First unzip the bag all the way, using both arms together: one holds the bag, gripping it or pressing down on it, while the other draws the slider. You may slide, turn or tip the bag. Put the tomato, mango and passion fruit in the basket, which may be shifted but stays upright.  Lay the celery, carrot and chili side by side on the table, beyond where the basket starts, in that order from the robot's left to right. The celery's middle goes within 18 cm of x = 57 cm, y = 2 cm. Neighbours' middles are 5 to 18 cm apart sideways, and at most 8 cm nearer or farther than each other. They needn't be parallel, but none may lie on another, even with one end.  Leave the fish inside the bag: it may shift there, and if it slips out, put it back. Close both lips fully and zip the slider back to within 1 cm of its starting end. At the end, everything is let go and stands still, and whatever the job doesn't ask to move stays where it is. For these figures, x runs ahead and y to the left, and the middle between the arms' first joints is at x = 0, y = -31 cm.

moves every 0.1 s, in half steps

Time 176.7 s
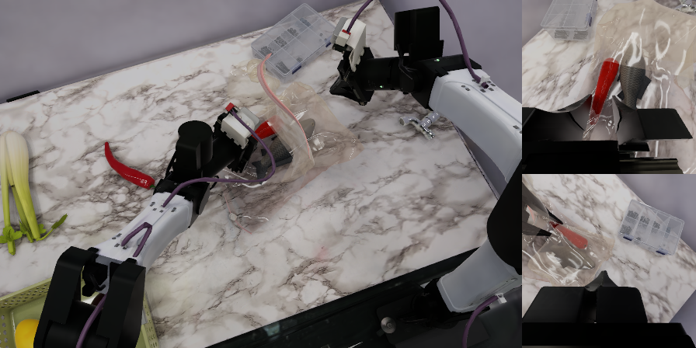C571 R537653353428558538544495590000 L494675334559539570574507433044

R492510480487498502500 L519534519
R492510480487498502500 L520532517
R492510480487498502500 L515530511
R492510480487498502500 L512528508
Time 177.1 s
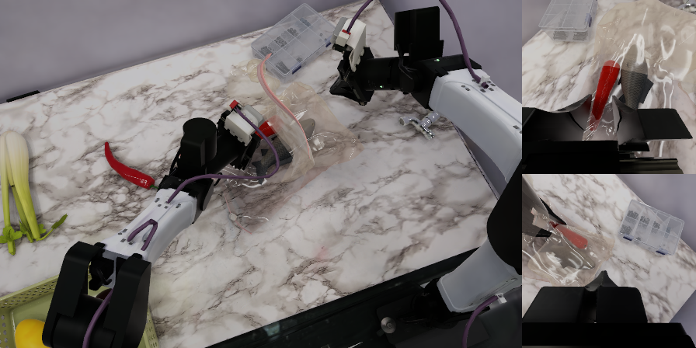C571 R537653353428558538544495590000 L495676336559539571574508433044

R492510480487498502500 L511526506
R492510480489498503500 L509526505
R492510480487498502500 L511524506
R492510480487498502500 L509526505
R492510480487498502500 L509524503
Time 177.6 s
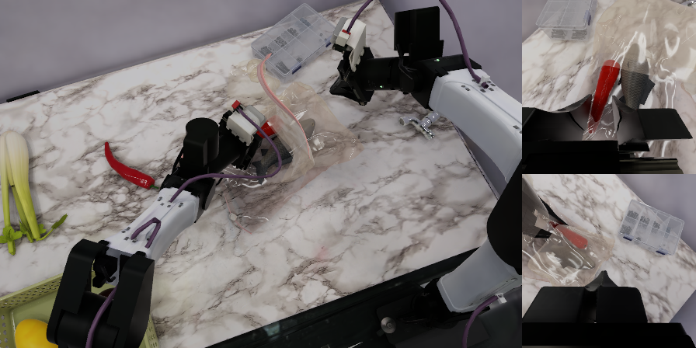C571 R537653353428558538544495590000 L496678336559540570574508434044

R492510480489498503500 L506514502
R492510480487498502500 L501502503
R492510480487498502500 L500492506
R492510480487498502500 L499492504
